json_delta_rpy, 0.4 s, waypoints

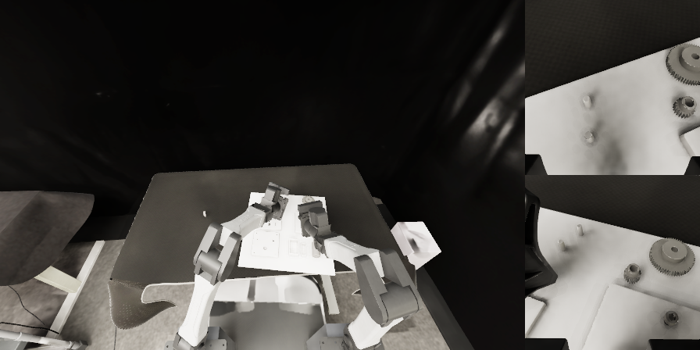R 418 -155 40, 79 18 -59, 22 -98 1, 13. L 502 -45 29, 64 -38 -67, -50 -86 0, 35. Camera -58 20 865, 70 0 -72, -2 -100 -2

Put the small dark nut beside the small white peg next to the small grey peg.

{"right": {"position": {"x": -0.1, "y": 0.0, "z": 0.0}, "grip": 0.00}, "left": {"position": {"x": -1.7, "y": 1.1, "z": -4.2}, "rotation": {"roll": 0.3, "pitch": 0.2, "yaw": 0.5}, "grip": 0.49}}
